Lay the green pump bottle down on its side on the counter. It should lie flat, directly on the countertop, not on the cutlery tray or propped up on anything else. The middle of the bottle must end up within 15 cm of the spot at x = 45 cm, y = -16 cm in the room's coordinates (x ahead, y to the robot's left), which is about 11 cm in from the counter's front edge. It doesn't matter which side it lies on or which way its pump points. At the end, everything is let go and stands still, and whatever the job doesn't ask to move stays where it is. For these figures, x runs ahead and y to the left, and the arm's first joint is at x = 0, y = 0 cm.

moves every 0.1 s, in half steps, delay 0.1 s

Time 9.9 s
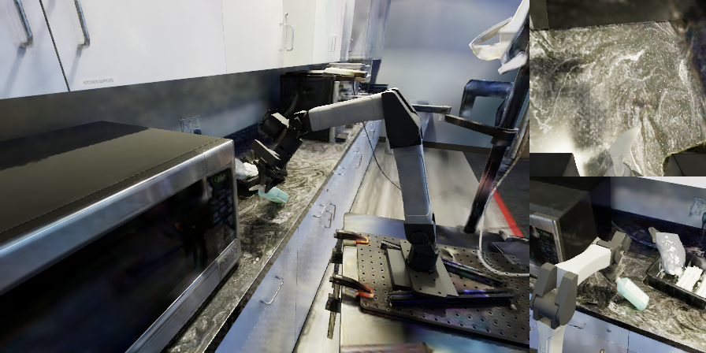C524 R497596438442581491435461565022

R510546540559506487490
R510548538557506487490
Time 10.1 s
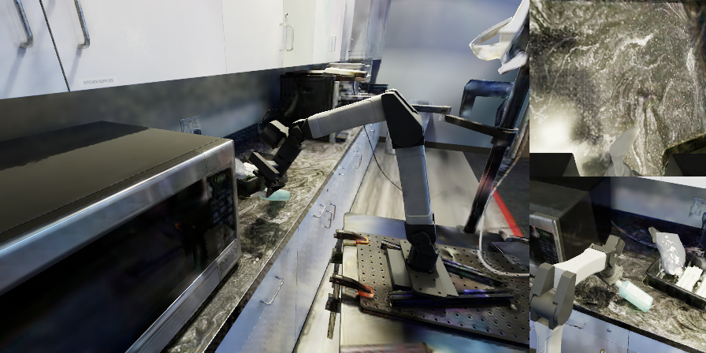C524 R498602439446584502433456559022

R508542536553508489490
R504530532544506492490
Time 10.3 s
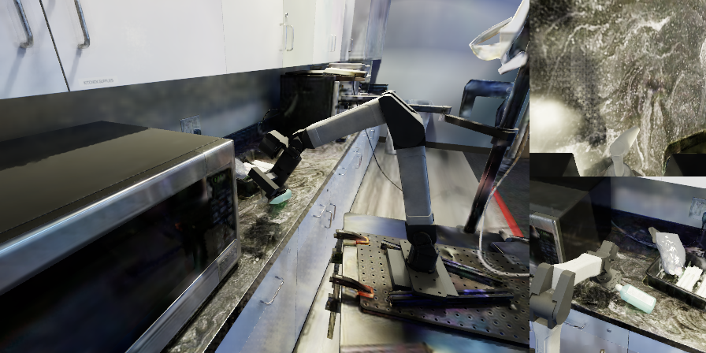C524 R499607440450586513430452553022

R500524530536506494490
R498520530532506496490
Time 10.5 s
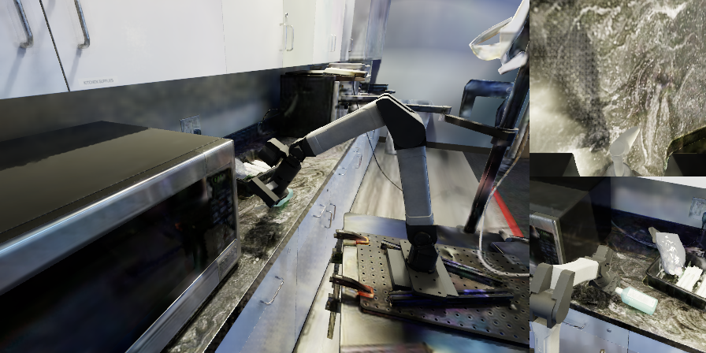C524 R500610440453586520429449549022

R496522528530504496490
R493520522526502497490
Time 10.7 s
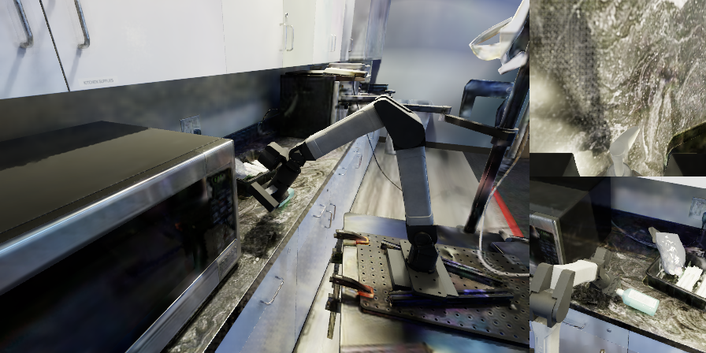C524 R501612442454585526429448547022

R493516518522502497490
R493514518520502497490
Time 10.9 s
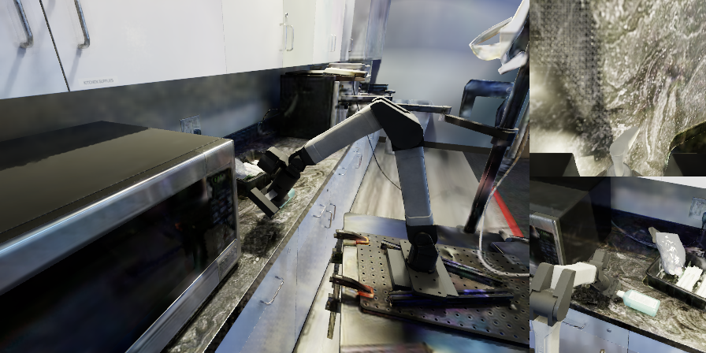C524 R501614442456585530428447545022

R493514516520502497490
R493512514518500497490
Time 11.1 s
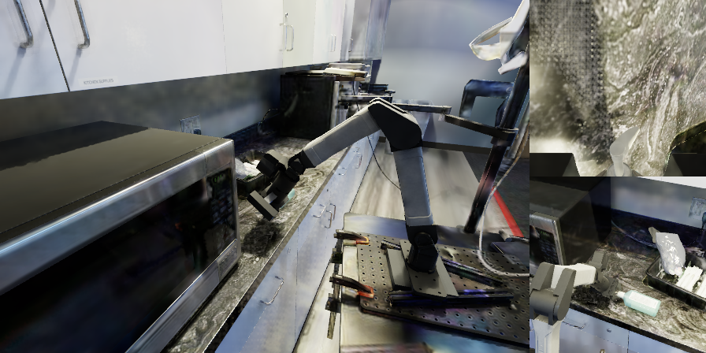C524 R501615443457584533428446544022

R495510514516500497490
R495510512514500497490
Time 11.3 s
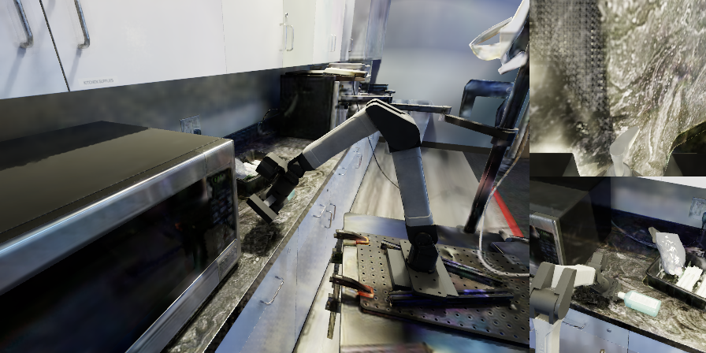C524 R501616443458584535428446543022

R495506512512500499490
R495504510512500499490
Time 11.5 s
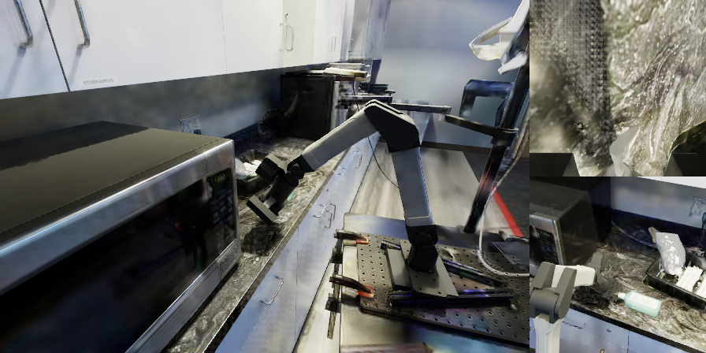C524 R501617443458583536428445542022

R494502508510498499490
R494502508508498500490
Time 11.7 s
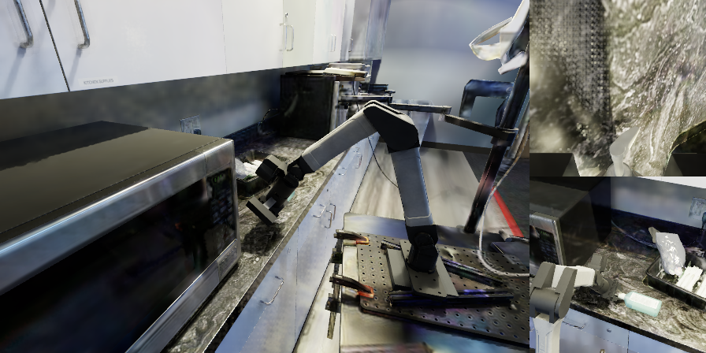C524 R501617444458583537428445541022

R494500508508498500490
R494500508508500500490
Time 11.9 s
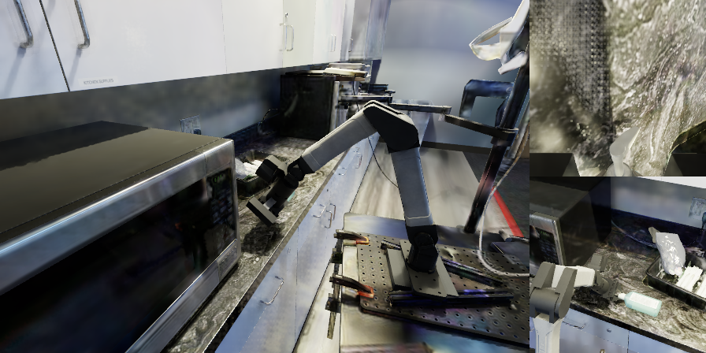C524 R501617444458583537428445541022

R494500508506500500490
R496498506
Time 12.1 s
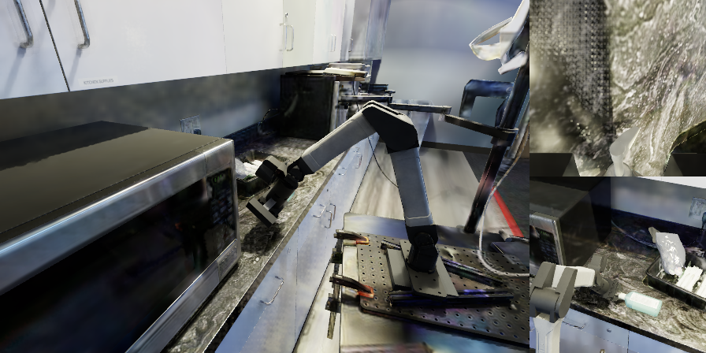C524 R501618444458582538427444540022

R496496504
R496494502
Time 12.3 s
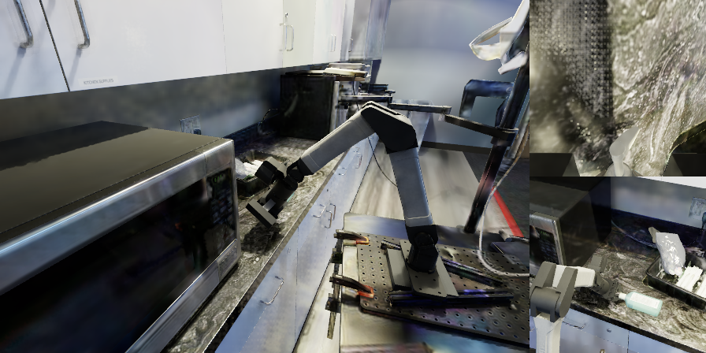C524 R501618444459582539427444540022

R498494502
R498496502
R498496502
R498496502
R498496500
R498496500
R498496500
R498496500
R498496500
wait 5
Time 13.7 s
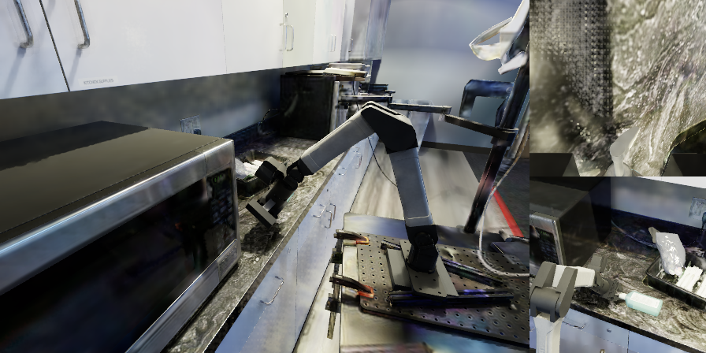C524 R501618444459582539427444539022

hold
R498496500500500500514
R498498500500500500512
R498498500500500500512
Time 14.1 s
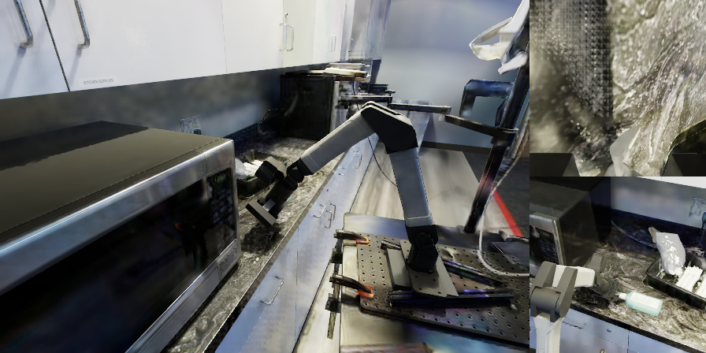C524 R501617445459582540427444539029

hold
R504510494
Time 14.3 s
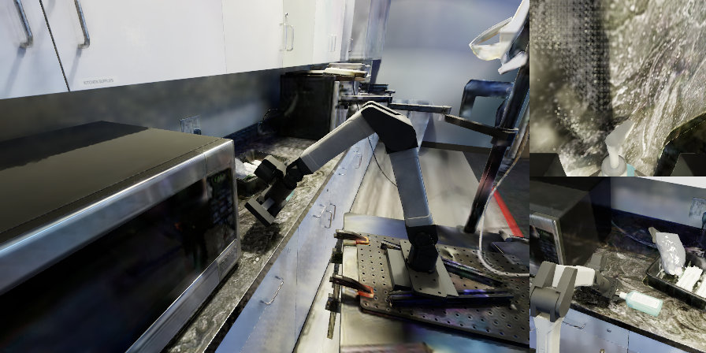C524 R500616446458581542428442538032

R506512492
R506512492
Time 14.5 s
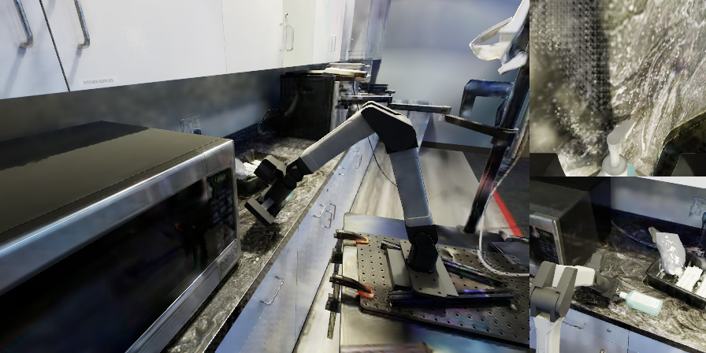C524 R500616446458580542428442538033

R508508492
R509506489494500500500
R515492485492502502506
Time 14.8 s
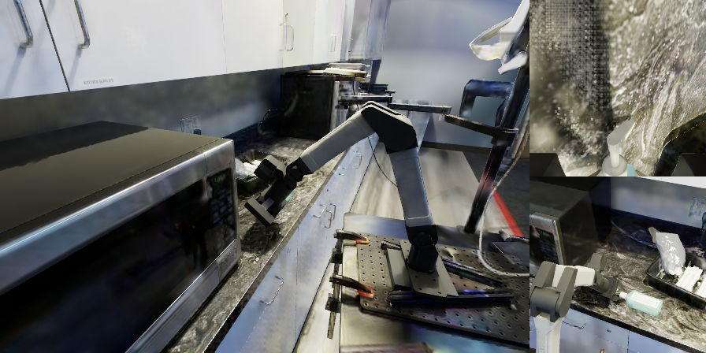C524 R500616446458581542428442538033

R523480479492504504506
R536454470488508509512
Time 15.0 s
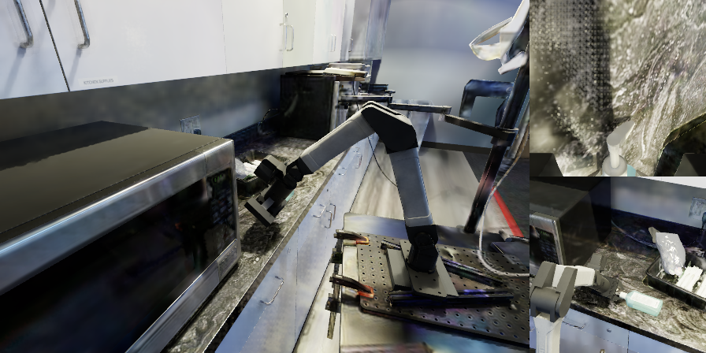C524 R500616445457581541428442538038

R548436461487510513508
R554426457483512513515
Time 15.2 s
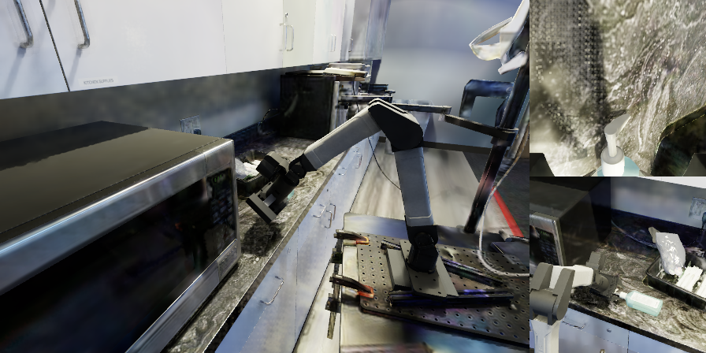C524 R501613444456580541429441539042

R556428457481514513508
R552448461480514509511
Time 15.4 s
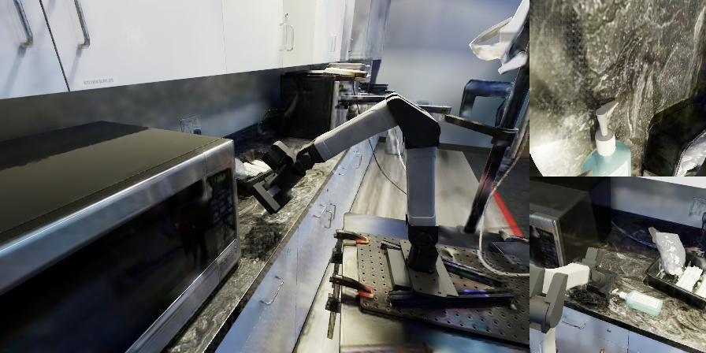C524 R503603442451577541435437543055

R550466465480512505500
R541492472484508499500
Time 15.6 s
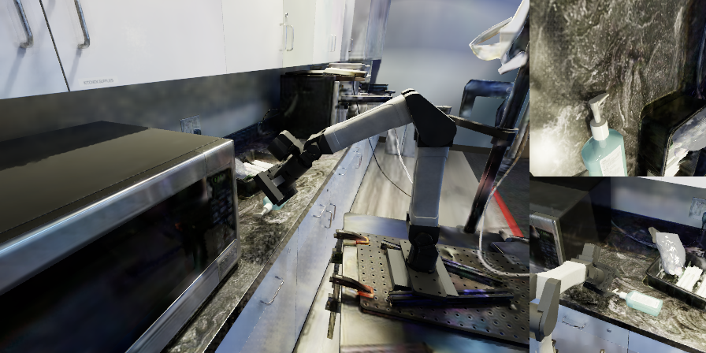C524 R505597440449576541439435545059

R531508478486506495500
R521516485490504495500
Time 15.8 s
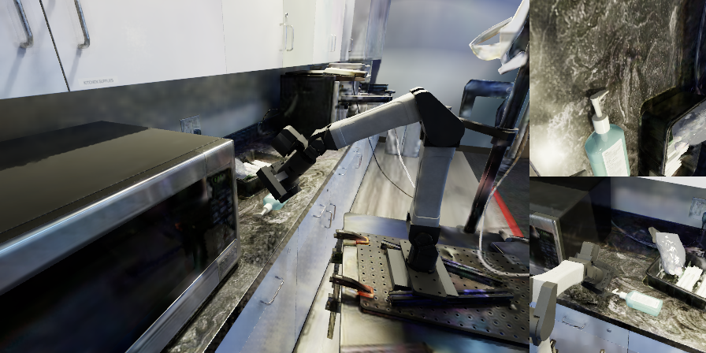C524 R508594439449576540441435549063

R517516487492504494500
R513512489494502496500
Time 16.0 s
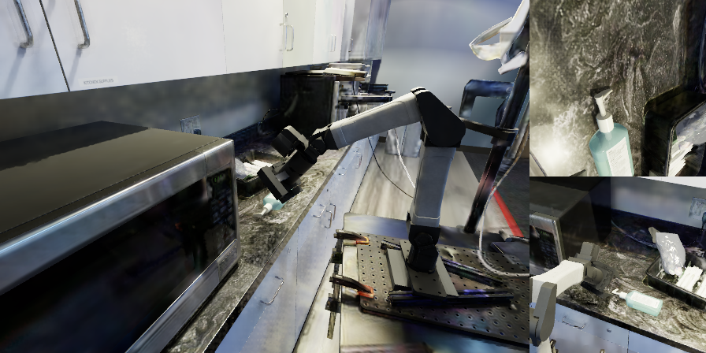C524 R509595438450577539441436550063

R511512489494502496500
R510510491494502498500
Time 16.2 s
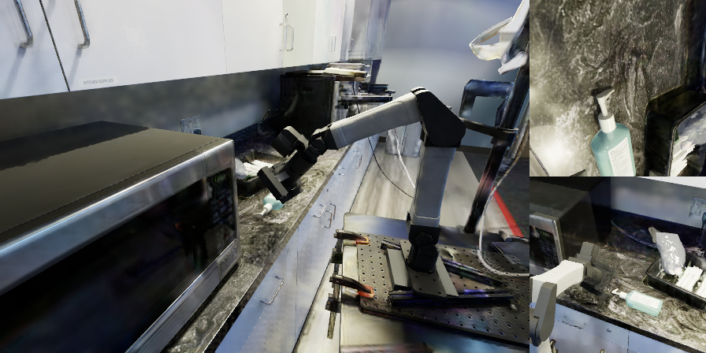C524 R509595438450578539441437550063

R510508493
R506504496
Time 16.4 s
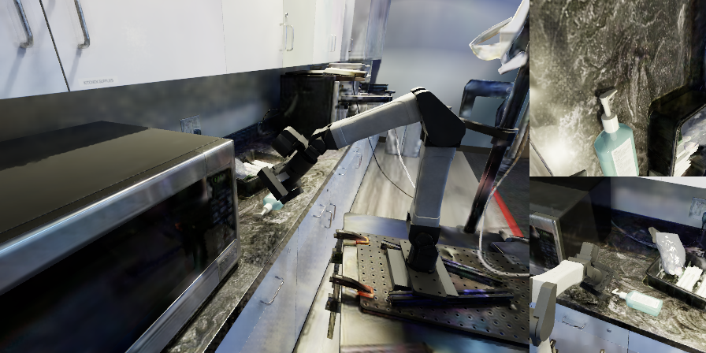C524 R510596437451579538441438552063

R506502498
hold
